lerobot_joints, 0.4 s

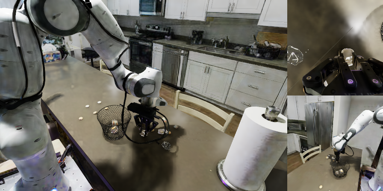R joints -6 11 0 -136 -6 136 -16, 450 -63 22, -20 -5 -98, -25 97 0, 23. Camera -11 -507 590, 63 62 -47, 72 -70 4
{"j1.pos": -6.1, "j2.pos": 11.4, "j3.pos": -0.4, "j4.pos": -136.0, "j5.pos": -5.6, "j6.pos": 136.1, "j7.pos": -15.8, "grip.pos": 25}

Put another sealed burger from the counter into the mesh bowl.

{"j1.pos": -6.0, "j2.pos": 7.4, "j3.pos": 0.0, "j4.pos": -133.8, "j5.pos": -5.1, "j6.pos": 129.5, "j7.pos": -16.1, "grip.pos": 25}
